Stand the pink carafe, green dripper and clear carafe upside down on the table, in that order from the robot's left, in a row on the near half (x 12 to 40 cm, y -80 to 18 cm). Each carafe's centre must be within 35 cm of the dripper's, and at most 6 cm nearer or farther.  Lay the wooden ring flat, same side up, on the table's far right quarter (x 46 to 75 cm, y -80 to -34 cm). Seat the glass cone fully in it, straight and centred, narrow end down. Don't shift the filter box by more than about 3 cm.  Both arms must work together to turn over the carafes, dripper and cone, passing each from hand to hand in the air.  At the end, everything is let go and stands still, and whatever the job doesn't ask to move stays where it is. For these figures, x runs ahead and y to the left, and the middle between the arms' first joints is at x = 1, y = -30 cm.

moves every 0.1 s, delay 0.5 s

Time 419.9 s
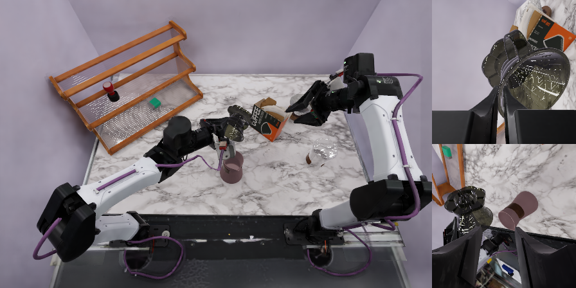C561 R561644357447574541564567462044 L512648354587509549518586452005

R478504477496488507500 L503494486515506499496
R477505477496488507500 L502496486514506499496
R479503480497489506500 L502498487513506499496
R482502484498490506500 L501498489511505499496
R484501488499492505500 L500498491510504498496
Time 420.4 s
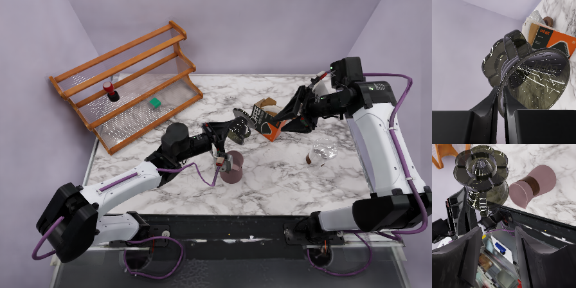C561 R548640346433568530564573476044 L515648349592503540511594467005

R488502491499494505500 L499499493508503498496
R489502492499494505500 L499500493507502498496
R489502492498494505500 L499501493507502499496
R488503491498494505500 L499502493507502499496
R487503490498493504500 L499503493507502499496
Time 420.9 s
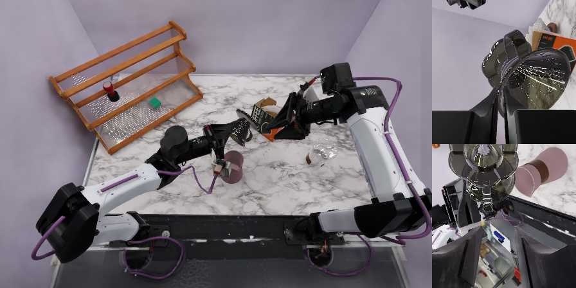C561 R542641340428566522563575481044 L516646346594500534508597477005

R489503491498494504500 L499502493506502499496
R491501493498495504500 L499502494505502499496
R493501495498496504500 L499502495504502499496
R495502495498497503500 L499502495504501499496
R495502495498497503500 L499502496503501498496
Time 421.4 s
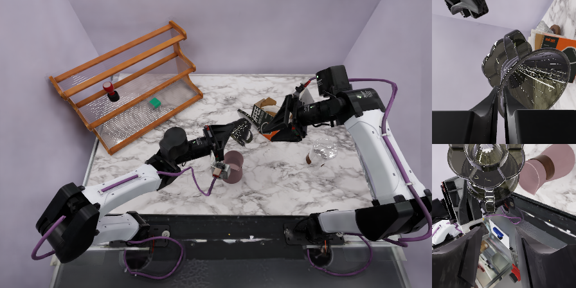C561 R540641338426564519562577484044 L516646345595499532507598482005

R495502495498497503500 L499502497503500499496
R495501496498497502500 L499499498
R497500498498498502500 L500498499
hold
hold
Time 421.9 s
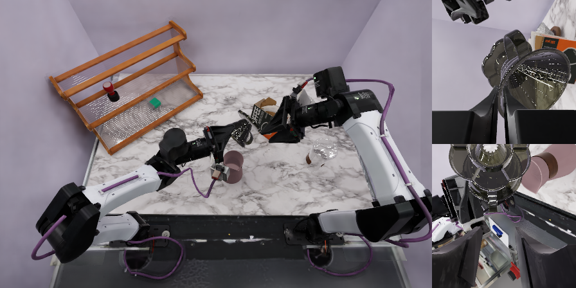C561 R539642337424563518561578486044 L516646344595499531507599485005

R500502502
R501502502
R501503502 L500502501
R501502502
R501502502
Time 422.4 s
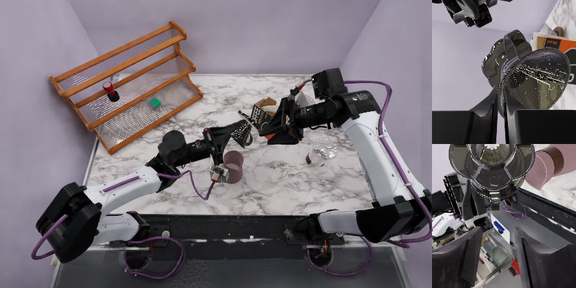C561 R537641335422561515560579486044 L516646343595496530508599488005

hold
hold
hold
hold
R493503501
R486507502
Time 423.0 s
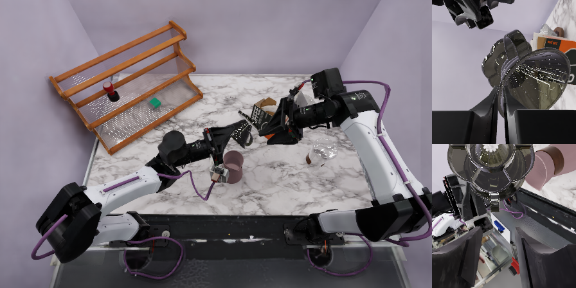C561 R537642336422561514560579486044 L516646343595496530508599488005

R480512504499501500500
R478515506
R482515509499504500500
R485512512500505499500
R487511512500505499500
R489509511500504499500
R492509509500504499500
